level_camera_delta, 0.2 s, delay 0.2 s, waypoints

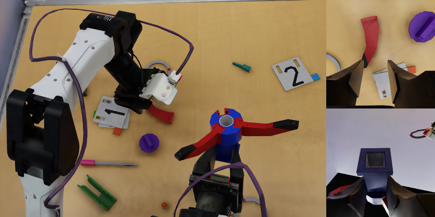R 47 622 225, 28 19 94, -96 11 26, 31. L -126 799 402, 41 88 -25, -46 -4 -89, 43. Camera 854, -9 90 43, 99 10 0

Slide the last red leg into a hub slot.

R500500500500500500485 L516495499502502492501
